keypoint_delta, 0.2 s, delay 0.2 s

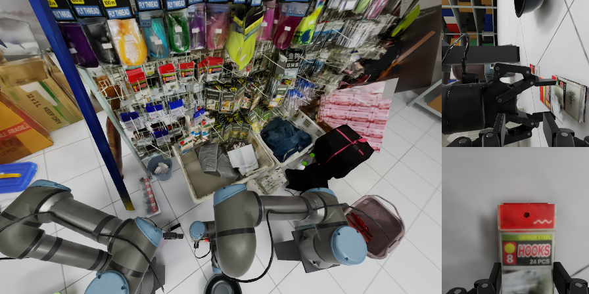R -45 1204 106, -1 100 -2, -1 -2 -100, 59. L -136 1136 99, 98 17 -1, -17 98 0, 44. Camera 1250, 7 84 54, 100 -8 0

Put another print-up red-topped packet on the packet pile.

R499518500501500490501500510 L500500500
